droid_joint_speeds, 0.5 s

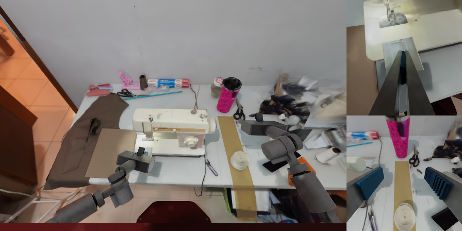R joints 113 -89 72 78 -7 -54 -157, 507 -363 230, 72 1 -69, -2 -100 -3, 74. L joints -84 -94 140 -74 38 45 -53, 402 145 85, 60 -17 -78, -27 -96 0, 0. Torso joints 360. Base. Camera 59 1 889, 59 0 -81, 0 -100 0

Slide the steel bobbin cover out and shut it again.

[0.00, 0.00, 0.00, 0.00, 0.00, 0.00, 0.00, 0.00, 0.04, 0.02, 0.01, -0.05, 0.02, 0.02, -0.01, 1.00, 0.000, 0.000, 0.000, 0.000]
